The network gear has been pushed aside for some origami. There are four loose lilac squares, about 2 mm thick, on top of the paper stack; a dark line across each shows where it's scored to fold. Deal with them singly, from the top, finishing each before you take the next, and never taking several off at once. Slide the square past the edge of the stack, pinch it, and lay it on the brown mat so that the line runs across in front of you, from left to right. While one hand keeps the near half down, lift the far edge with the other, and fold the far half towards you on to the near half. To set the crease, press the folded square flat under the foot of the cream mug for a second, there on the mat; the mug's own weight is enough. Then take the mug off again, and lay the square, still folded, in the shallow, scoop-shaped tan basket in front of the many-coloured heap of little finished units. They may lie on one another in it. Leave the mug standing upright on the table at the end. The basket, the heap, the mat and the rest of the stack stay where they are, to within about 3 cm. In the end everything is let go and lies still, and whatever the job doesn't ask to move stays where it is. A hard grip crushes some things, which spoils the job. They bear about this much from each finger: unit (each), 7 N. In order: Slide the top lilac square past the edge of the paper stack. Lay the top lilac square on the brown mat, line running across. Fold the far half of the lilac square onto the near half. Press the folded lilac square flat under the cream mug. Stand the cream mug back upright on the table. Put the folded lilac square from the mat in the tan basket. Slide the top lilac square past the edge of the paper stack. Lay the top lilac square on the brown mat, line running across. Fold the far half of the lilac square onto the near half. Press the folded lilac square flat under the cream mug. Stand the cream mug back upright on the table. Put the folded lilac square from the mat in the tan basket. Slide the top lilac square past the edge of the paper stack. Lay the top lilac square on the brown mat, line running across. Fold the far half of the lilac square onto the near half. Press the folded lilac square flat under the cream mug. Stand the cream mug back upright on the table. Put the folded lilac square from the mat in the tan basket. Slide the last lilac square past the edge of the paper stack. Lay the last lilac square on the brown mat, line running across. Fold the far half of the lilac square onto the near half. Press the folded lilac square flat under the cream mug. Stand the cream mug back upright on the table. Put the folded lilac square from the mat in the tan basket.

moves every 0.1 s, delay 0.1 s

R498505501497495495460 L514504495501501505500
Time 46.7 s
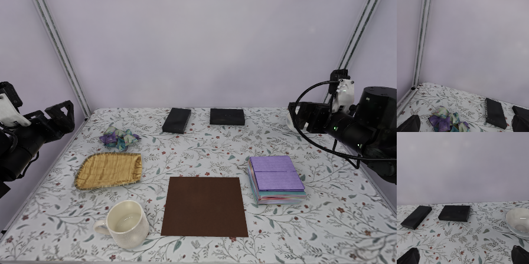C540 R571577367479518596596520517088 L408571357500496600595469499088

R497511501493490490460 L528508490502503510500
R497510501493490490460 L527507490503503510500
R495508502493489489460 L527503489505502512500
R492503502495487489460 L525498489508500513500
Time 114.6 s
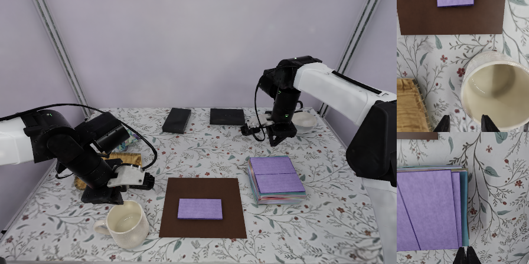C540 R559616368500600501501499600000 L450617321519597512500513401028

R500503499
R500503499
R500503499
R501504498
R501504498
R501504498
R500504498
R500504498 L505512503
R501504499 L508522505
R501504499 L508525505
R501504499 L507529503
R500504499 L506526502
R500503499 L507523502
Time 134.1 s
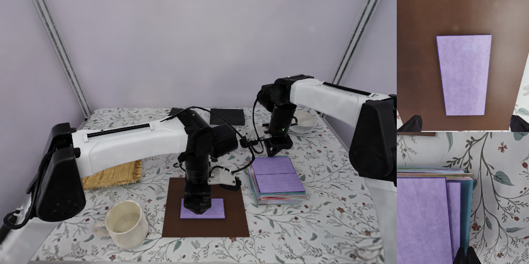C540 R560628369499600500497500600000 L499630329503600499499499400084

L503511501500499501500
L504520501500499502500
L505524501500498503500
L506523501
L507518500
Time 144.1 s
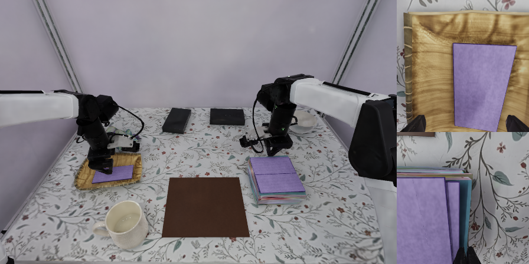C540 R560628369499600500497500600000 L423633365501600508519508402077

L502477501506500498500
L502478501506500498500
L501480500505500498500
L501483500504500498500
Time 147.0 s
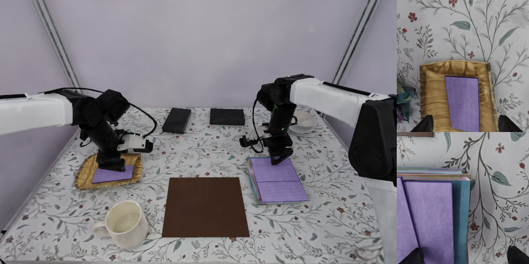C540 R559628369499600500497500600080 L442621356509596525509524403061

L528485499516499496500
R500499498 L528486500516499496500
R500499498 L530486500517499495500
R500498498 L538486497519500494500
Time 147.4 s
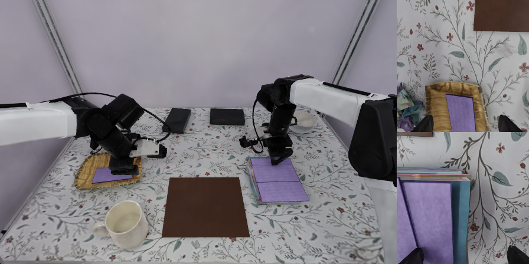C540 R559628369499600500497500600080 L452619352513593534505534406061

R501498498 L531486498516500494500
R501498498 L532485499517500493500
R501498499 L533484501518499493500
R500498498 L539484498520500493500
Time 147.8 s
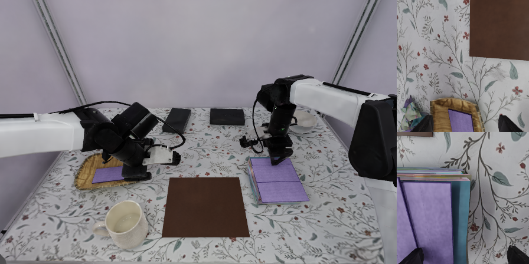C540 R559628369499600500497500600080 L463619349516589543501543410061

R500498498 L533485499516500493500
R500498498 L533486500516499493500
R501499499 L533489501516499493500
L540492498518499494500
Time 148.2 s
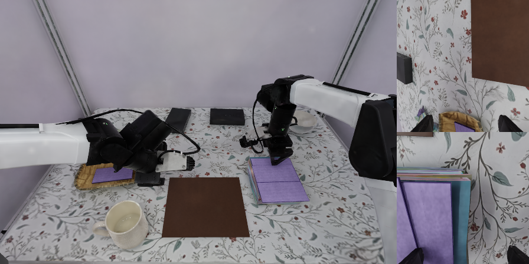C540 R559628369499600500497500600080 L474616346522583552498554416061

L534495498515500495500
L534497499515499494500
L534493501516499493500
L541492498518499492500
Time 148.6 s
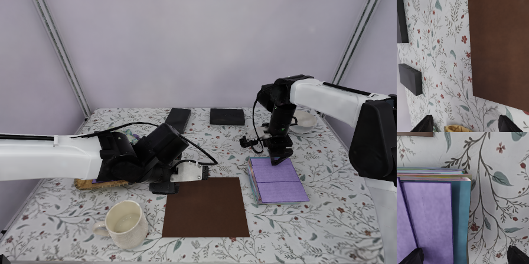C540 R559628369499600500497500600080 L484616342526576559495562422061

L534493497515499493500
L536491496515500492500
L537487498517499490500
L544486496519500489500
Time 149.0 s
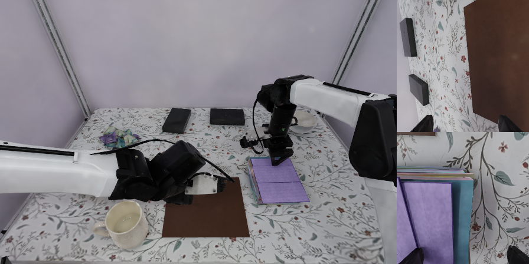C540 R560628368499600500497500600080 L494618338530570565492569428061

R499498501 L536487498516499491500
R499498502 L539485495516500490500
R499499502 L540481496517500489500
R500499502 L547481492519501488500
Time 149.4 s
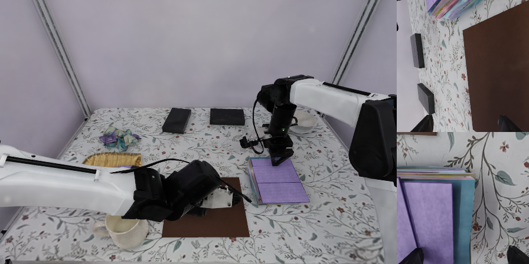C540 R560628368499600499497501600080 L504621334534563570491576436061

R500499502 L537483494516500490500
R499499502 L537484492516501490500
R499499502 L537482493517500489500
R499499502 L544482490519501488500
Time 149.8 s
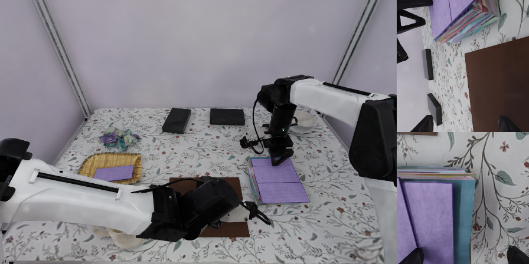C540 R560628368499600499497501600080 L515622330540554574490583445061

R500499502 L534483493515500490500
R500499502 L535484489515501490500
R499499502 L536481489516500489500
R499499502 L541480488517500487500
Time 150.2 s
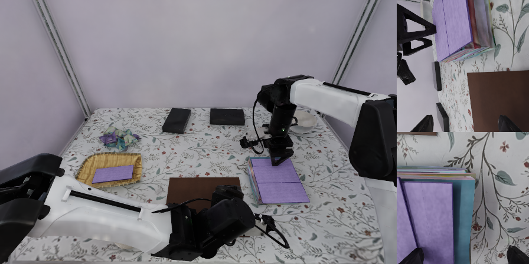C540 R560628368499600499497501600080 L525624325545545577489589455061

R499499502 L533484489514500489500
R500499502 L527484489513500490500
R500499502 L523480494512499490500
R499499502 L523478496511498489500
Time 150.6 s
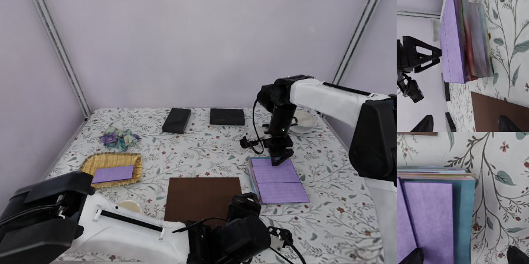C540 R560628368499600499497501600080 L535626321550535579489593465061

R499499502 L520481495510498490500
R499499501 L516483494508498491500
R500499502 L513483495507498491500
L511483497506498491500
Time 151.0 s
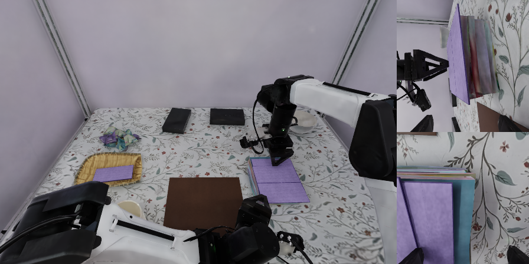C540 R560628368499600499497501600080 L540625319553529580491596472061

L510483498506497491500
R499499501 L510485498506497492500
L510486496505497492500
L507486497504497492500
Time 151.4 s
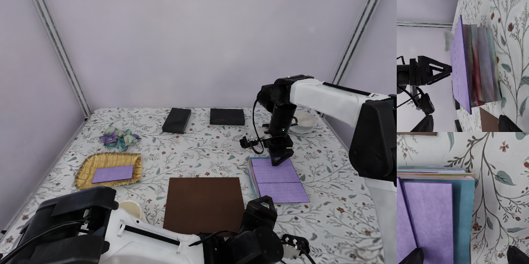C540 R560628368499600499497500600080 L543625319554525581492597475061

L504485499503497492500
L502484500503497492500
L502484501503497492500
L501485501503497493500
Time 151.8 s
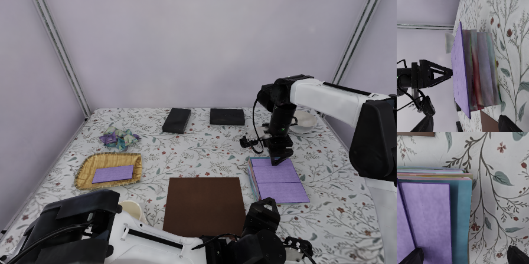C540 R560628369499600500497500600080 L544625318554524580492597477061

L501486501502496493500
L501488501502497494500
L501491500501498495500
L501495500501499497500
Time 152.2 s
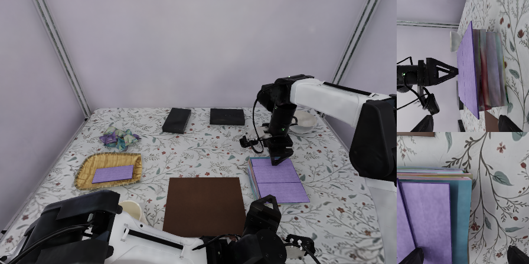C540 R560628369499600500497500600080 L545622318553520582497598479061

hold
hold
hold
hold
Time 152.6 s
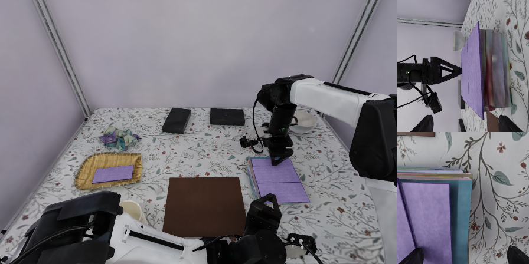C540 R560628369499600500497500600080 L545621318553518583499598480061

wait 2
R501490501 L506506503
R501479502 L511513508499502500500
R500471503 L513515511
R500473500 L511516512499503501500
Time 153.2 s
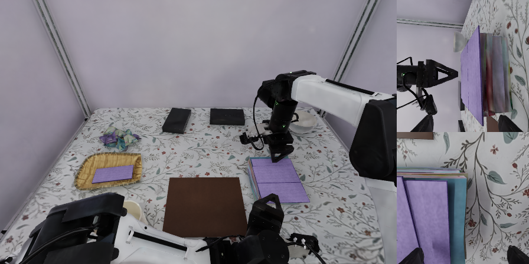C540 R559623370498600503497497600080 L547622318554517583500598480061

R502484495494500498500 L509510512
R503495492492500497500 L508504514
R504507492491501497500 L506500513
R504519492490500497500 L506501513
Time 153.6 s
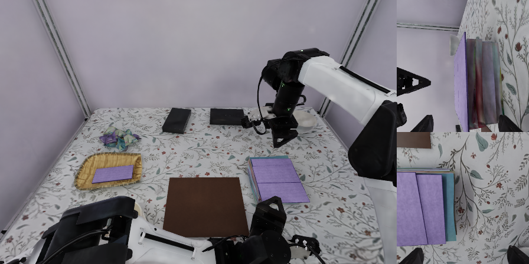C540 R558610372496600509497491600080 L550626320555518582499598479061

R503523493490500497500 L505502513
R502523497492500497500 L505503514
R502522499493500498500 L504503515
R501521500494500498500 L504503515
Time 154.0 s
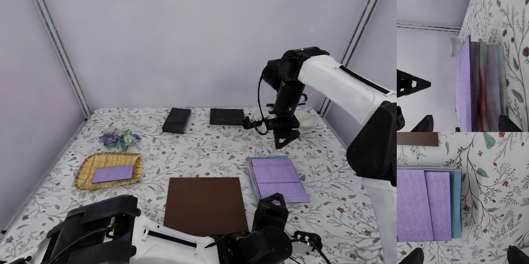C540 R559610370497600505497495600080 L551626322555517582500598479061

R501519500495500498500 L504504515
R501512500496500499500 L503505513
R501504500 L501506510499501503495
L499507508499501504495
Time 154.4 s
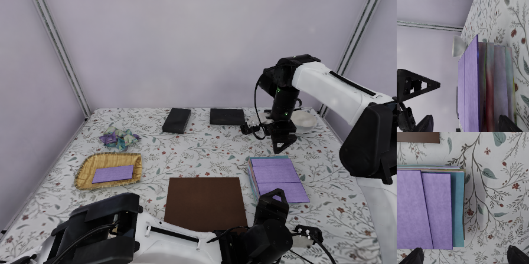C540 R559616370499600500497500600080 L553625325555516582502598480061

R501497500 L499507507499501504495
R501498500 L499506506499501503495
L499506506499501503495
L499505506500501503495
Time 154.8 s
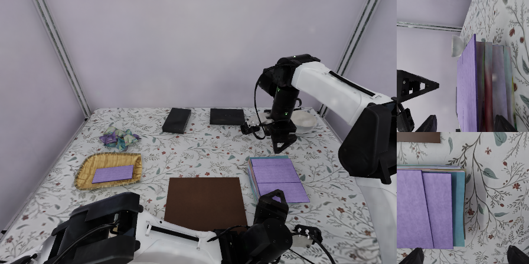C540 R559616370499600499497501600080 L553625325555517582500598479053

L499504505500501502495
L500502502500501501495
L500502499500500500495
L500501498500500500495
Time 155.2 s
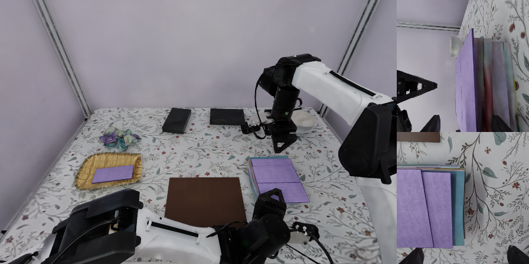C540 R559616370499600499497501600080 L552626327555518581499598479047

L500501498500500500495
L500501498500500500495
L500501498
L500501498
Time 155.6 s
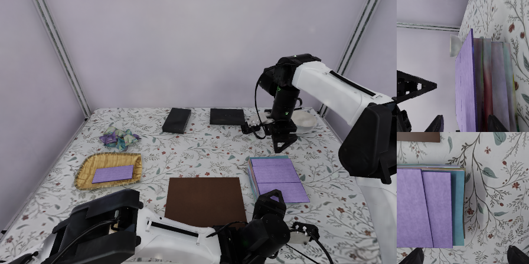C540 R559615370499600499497501600080 L552626327555518581498598479040

L500501498
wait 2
L500501500500500500495
L500501500500500500495
L500500500500500500495
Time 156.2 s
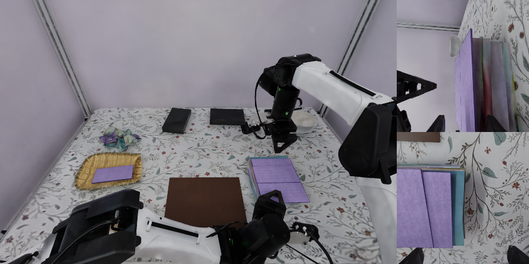C540 R559615370499600499497501600080 L552627327555518581498598479037

L500500500500500500495
L500499500500500500495
L500499500500500500495
L500499500500500500495
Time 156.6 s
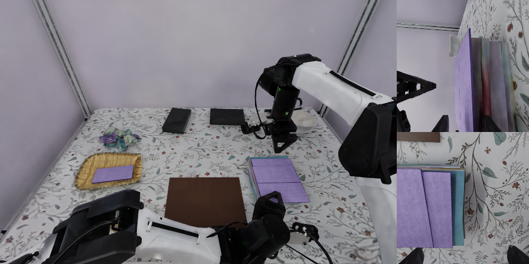C540 R559615370499600499497501600080 L552627327555519581498598479030

L500499500500500500495
L500499500500500500495
L500499500500500500495
L500499500500500500495
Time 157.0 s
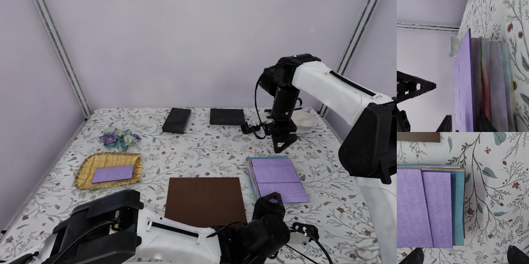C540 R559615370499600499497501600080 L552627327555519581498598479023

L500499500500500500495
L500499500500500500495
L500499500500500500495
hold
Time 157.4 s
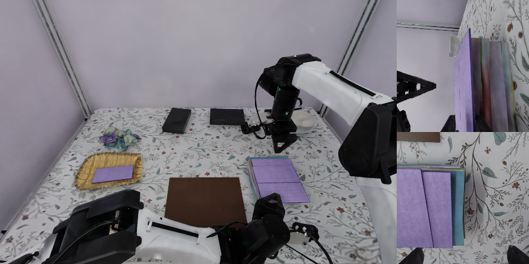C540 R559615370499600499497501600080 L552627327555519581498598479016

hold
hold
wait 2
L500499499500500500495
L500499500500500500495
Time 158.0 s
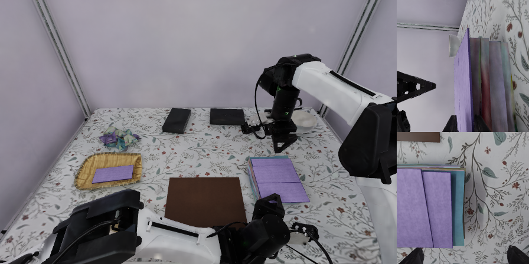C540 R559615370499600499497501600080 L552627327555519581498598479014

L500499500500500500495
L500499500500500499495
L500499500500500499495
L500498500500500499495
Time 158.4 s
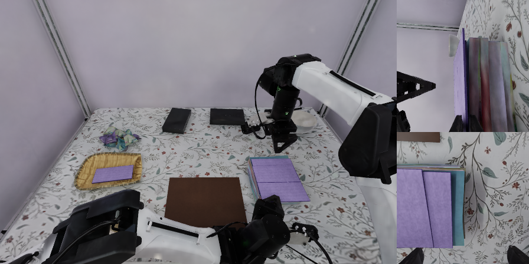C540 R559615370499600499497501600080 L552627327555519581498598479003

hold
hold
hold
hold
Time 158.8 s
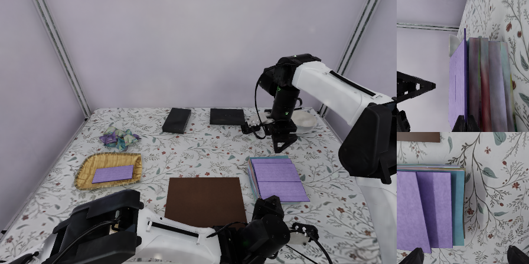C540 R559615370499600499497501600080 L552627327555519581498598479001

L500499500500500499509
hold
hold
hold
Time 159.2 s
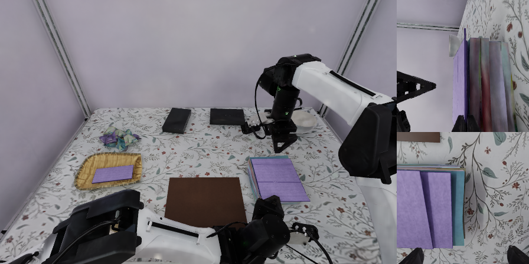C540 R559615370499600499497501600080 L552627327555519581498598479001

hold
hold
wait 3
R500500500500501500495 L497490498
R500500500501501500495 L494481497
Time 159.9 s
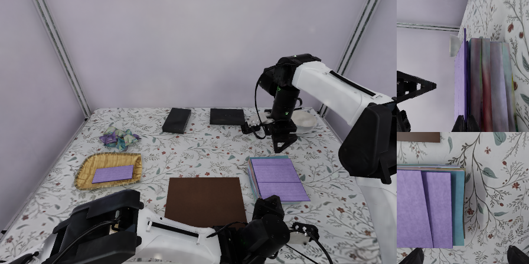C540 R559615370499600499497501600079 L552627327555518581498598479001

R500500500501500500495 L490466495
R500500500500500500495 L487449494
R500500499500500500495 L490451495
R500500498500500500495 L480455496499500499500
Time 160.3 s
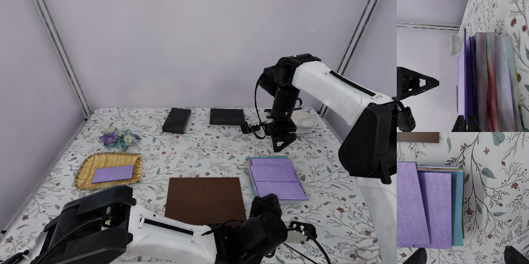C540 R559615370499600500497500600073 L550622326555519581498598479001

R500500498500500499495 L469468497
R500500499500500500495 L462479497498501503500
R494497493503504504495 L459481500497501501500
R488497486504507507495 L459480502497501498500
